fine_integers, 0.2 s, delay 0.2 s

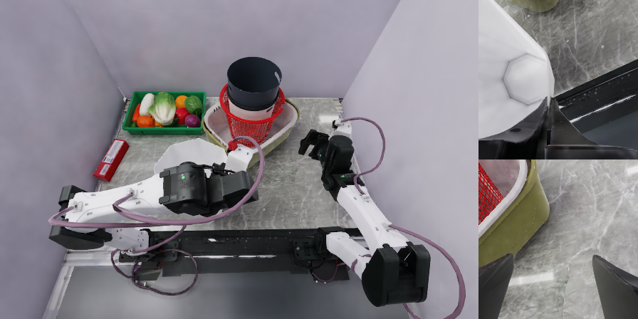R 342 -295 197, 94 -6 -33, -13 -97 -21, 90. L 123 30 290, 64 -23 -73, -43 -90 -10, 2. Camera -124 7 864, 51 -3 -86, -2 -100 2
34193,-29491,19699,-24671,3473,-17575,8980,12276,2969,29047,27754,-6886,11226,183

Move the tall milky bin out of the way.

34199,-29492,19713,-24666,3474,-17581,8980,12622,3211,30215,27721,-6799,11602,0
